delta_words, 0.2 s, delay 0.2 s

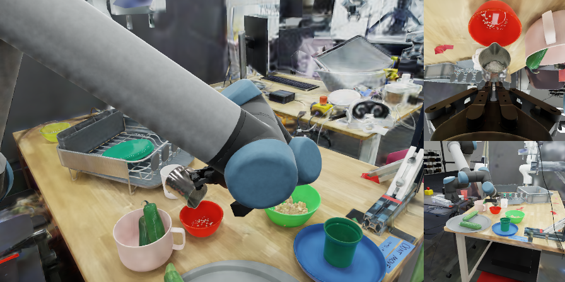R -52 358 580, -64 44 63, -70 0 -71, 5. Camera 521, -2 42 90, 100 5 0

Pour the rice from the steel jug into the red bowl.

R right 22 down 1 near 22 tipaway 13 cw 1 tipleft 13 close 5
